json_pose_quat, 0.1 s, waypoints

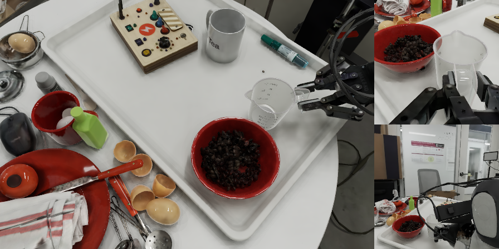R 469 167 86, 72 -59 -37, -64 -77 -1, 25. Camera 831 239 547, -30 -34 -89, -75 66 0
{"arm": {"position": [0.469, 0.167, 0.086], "rotation": [0.188, 0.777, -0.283, 0.530], "gripper": 0.025}}

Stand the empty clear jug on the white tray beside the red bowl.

{"arm": {"position": [0.470, 0.169, 0.082], "rotation": [0.189, 0.779, -0.278, 0.529], "gripper": 0.000}}
